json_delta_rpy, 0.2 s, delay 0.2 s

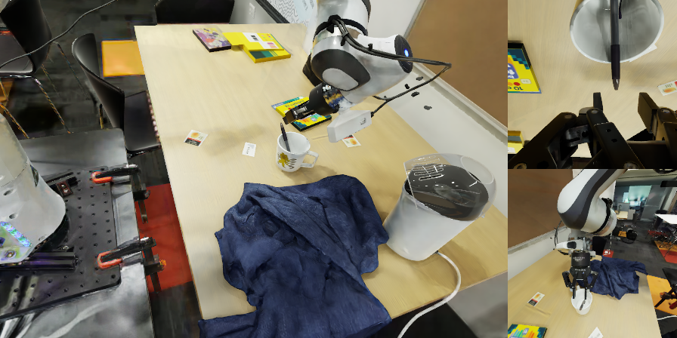R 633 117 160, -17 57 -81, -96 -27 1, 40. Camera 222 -447 653, 34 60 -72, 92 -37 13

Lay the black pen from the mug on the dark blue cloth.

{"arm": {"position": {"x": -3.8, "y": 5.7, "z": -12.1}, "rotation": {"roll": 0.1, "pitch": -0.1, "yaw": 0.2}}}
